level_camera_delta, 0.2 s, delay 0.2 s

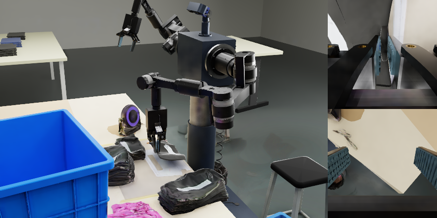R -235 446 2287, -28 96 -8, -85 -21 48, 84. L -35 798 1628, 0 100 0, -95 0 -31, 9. Camera 872, 0 34 94, 100 0 0

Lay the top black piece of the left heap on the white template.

R500500500500500500500 L497524499500500500491
